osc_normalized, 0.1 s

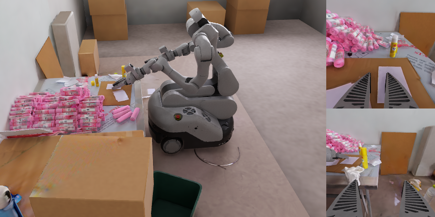R 332 -258 65, 93 1 -38, 2 -100 0, 119. L 584 -12 29, 86 -7 -50, -8 -100 0, 40. Base. Camera 430 1846 1084, -9 -82 -56, -99 11 0

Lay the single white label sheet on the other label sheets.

[0.000, 0.000, 0.000, 0.000, 0.000, 0.000, -0.99, 0.008, 0.016, -0.012, 0.006, -0.003, 0.005, 0.34, 0.000, 0.000, 0.000]
